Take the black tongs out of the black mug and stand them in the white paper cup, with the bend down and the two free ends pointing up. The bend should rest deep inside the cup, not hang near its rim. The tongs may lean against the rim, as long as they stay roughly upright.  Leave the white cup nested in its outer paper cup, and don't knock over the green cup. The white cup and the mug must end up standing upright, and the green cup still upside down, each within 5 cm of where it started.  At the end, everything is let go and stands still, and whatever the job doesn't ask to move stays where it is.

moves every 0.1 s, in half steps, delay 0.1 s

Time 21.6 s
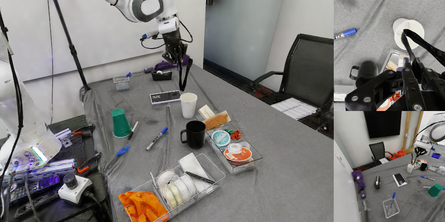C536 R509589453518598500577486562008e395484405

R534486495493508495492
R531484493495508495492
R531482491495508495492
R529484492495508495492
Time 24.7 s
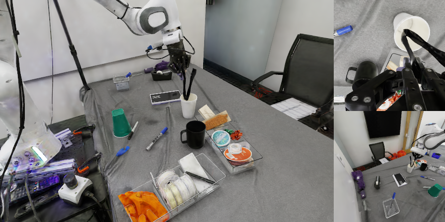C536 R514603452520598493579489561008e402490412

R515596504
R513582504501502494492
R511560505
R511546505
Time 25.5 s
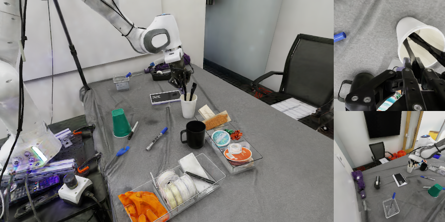C536 R514620452520597491578489561008e408496418

R509510505
R509510505
R507510503
R502510502
R500508500
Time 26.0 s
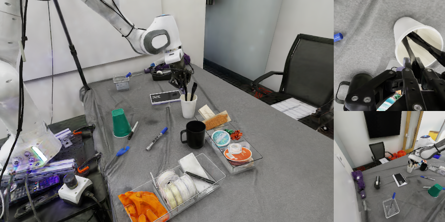C536 R515620453522597492578487561008e408496418

hold
hold
hold
hold
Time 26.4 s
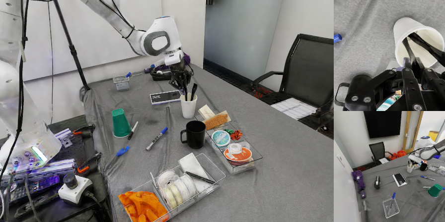C536 R515621453522597492579487560008e408497418

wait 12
R500496500500500502540
R500498500500500502540
R500498500500500502540
R500500498500498502533
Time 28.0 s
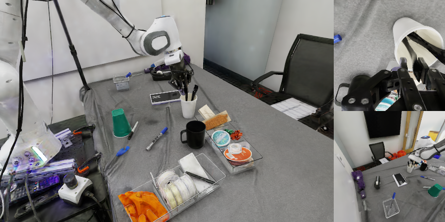C536 R516621453522597493579486560022e408497418

R498500498498498502525
R498500498498498502517
R498500500498498502508
hold
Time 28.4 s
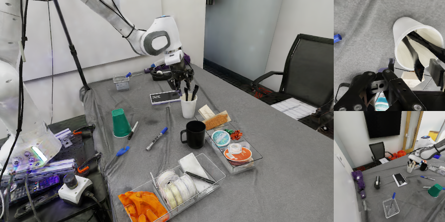C536 R516621453522597493579486560052e408497418

hold
hold
hold
hold
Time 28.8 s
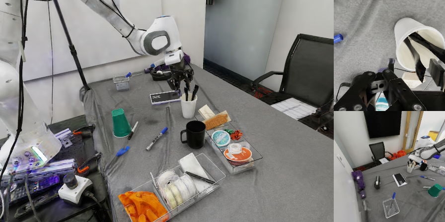C536 R515621453522597492579487560052e408497418

hold
hold
R496464503
R492426503
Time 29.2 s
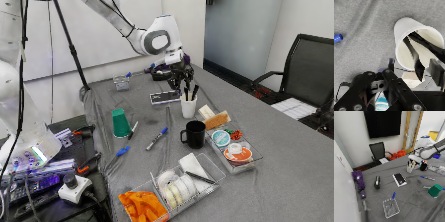C536 R515620453521597492579487560052e408496418

R486382504
R480352505
R480386503
R485430496
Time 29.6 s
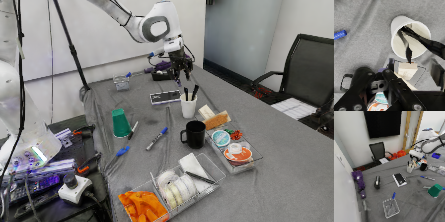C536 R515606454521598494579487560052e404492414

R491478491
R496508488495500497500
R496516488493500497500
R499514490495500497500
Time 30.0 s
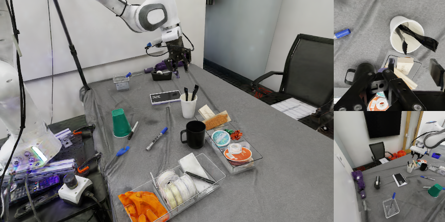C536 R513598455520598494579487560052e400488412

R501510494
R504506499
R506504501
R507502503
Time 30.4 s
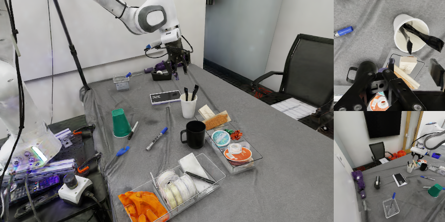C536 R512600453521598493578488561052e400488412

R505502503
R502500502
hold
hold
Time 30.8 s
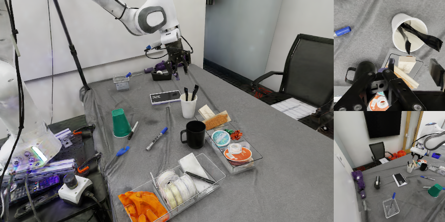C536 R513600454522597493579487560052e400488412

hold
hold
hold
hold
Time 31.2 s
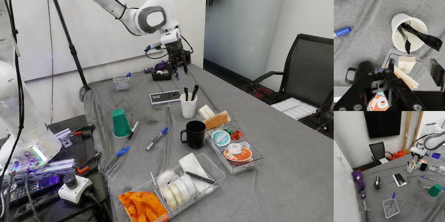C536 R513600454522597493579487560052e400488412

hold
hold
hold
hold
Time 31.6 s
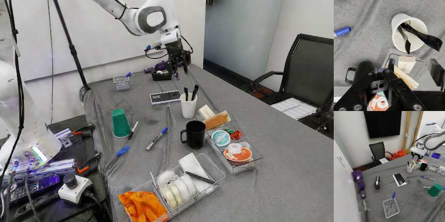C536 R513600454522597493579487560052e400488412

hold
hold
hold
hold
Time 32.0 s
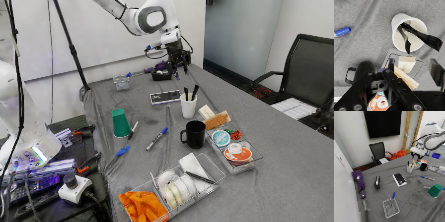C536 R513600454522597493579487560052e400488412

done
